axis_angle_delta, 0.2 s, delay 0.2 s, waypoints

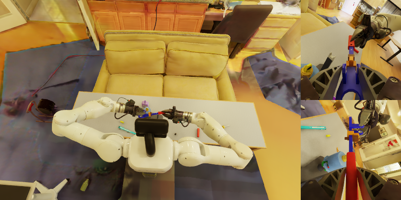R 337 -80 414, 25 93 -27, 48 12 87, 15. L 315 66 439, 2 -94 -35, -84 -21 51, 26. Camera -164 -8 1500, 49 3 -87, 6 -100 0

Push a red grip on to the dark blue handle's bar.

right position: -0.3 1.1 0.0; rotation: -0.75 0.00 0.66 0.9; gripper: 0.0
left position: 0.0 0.1 0.0; rotation: -0.24 -0.79 0.56 0.5; gripper: 0.1
